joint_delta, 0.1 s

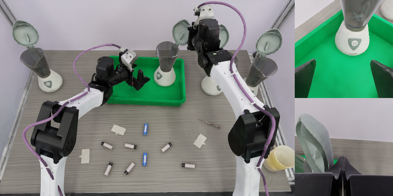R joints 14 127 119 -12 10 2, 634 -184 241, 94 5 -33, 6 -100 1, 0. L joints -18 130 89 27 34 6, 555 25 117, 58 -79 -20, -80 -60 4, 89. Camera -3 7 850, 50 -1 -86, -1 -100 1

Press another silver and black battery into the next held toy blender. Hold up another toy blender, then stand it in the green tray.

R525454467517536509500 L530449430547452490501
